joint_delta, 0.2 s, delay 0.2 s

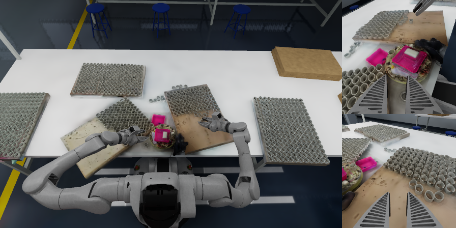R joints -89 -44 16 -112 14 -49 58, 555 -281 122, 58 53 -62, 68 -74 0, 39. L joints 110 84 -17 -142 -61 42 -12, 431 122 141, 47 -53 -71, -84 -51 -17, 45. Camera -168 -18 1261, 57 -3 -82, -1 -100 2

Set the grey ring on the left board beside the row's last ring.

R497544494549475523438501 L500500500500500500500499
